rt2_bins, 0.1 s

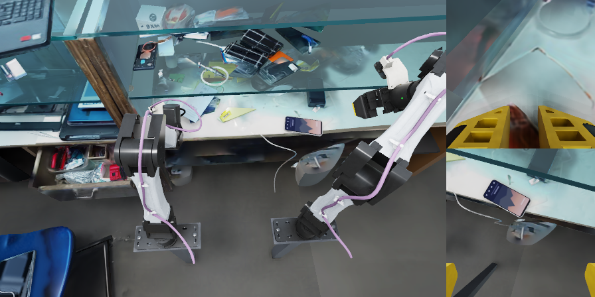R 261 -383 703, 51 15 -84, 27 -96 0, 93. L 435 262 416, 71 40 -58, 49 -87 -1, 17. Camera -170 35 1261, 49 -1 -87, -5 -100 -2

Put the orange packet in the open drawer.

0 128 128 128 128 128 128 0 127 128 128 128 128 128 211
